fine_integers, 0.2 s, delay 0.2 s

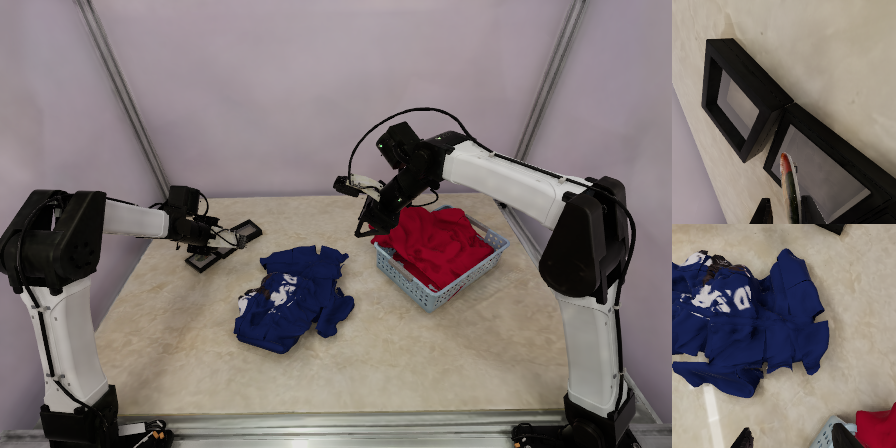R 370 -51 201, 14 58 -80, 97 -25 -1, 45. L 506 337 42, 63 -16 -76, -73 19 -65, 16. Camera -166 -3 662, 76 1 -65, 0 -100 -2
37035,-5150,20078,-21000,-16258,-6838,4454,50599,33723,4239,-15892,20621,-7600,1560

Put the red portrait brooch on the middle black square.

37034,-5150,20078,-20999,-16245,-6817,4542,50044,33792,4319,-15834,20672,-7632,2592
